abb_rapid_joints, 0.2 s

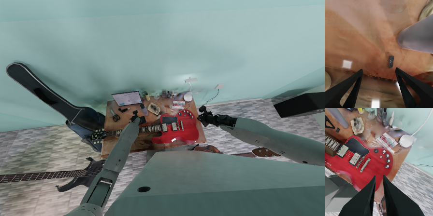R joints -1 -75 48 125 -62 -32 -16, 358 -239 239, 41 32 -85, 61 -80 -1, 18. L joints -14 23 -15 -96 72 46 -52, 393 262 44, 22 5 -97, 33 -95 2, 77. Torso joints -223. Base. Head 0 66. Camera 161 64 919, 39 -3 -92, -4 -100 1
T_ROB_R: MoveAbsJ [-1.1,-74.6,47.9,125.1,-61.5,-31.9,-15.8], vmax, fine, tool0;
T_ROB_R: g_MoveTo 18.2;
T_ROB_L: MoveAbsJ [-14.0,22.7,-14.8,-95.8,72.0,45.6,-52.5], vmax, fine, tool0;
T_ROB_L: g_MoveTo 77.0;
Set_torso [-223.1];
Set_base [0.0,0.0,0.0];
Set_head [0.0,65.6];

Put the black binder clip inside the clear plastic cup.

T_ROB_R: g_MoveTo 18.0;
T_ROB_L: MoveAbsJ [-12.6,23.6,-18.1,-95.3,75.2,44.1,-54.1], vmax, fine, tool0;
T_ROB_L: g_MoveTo 77.1;
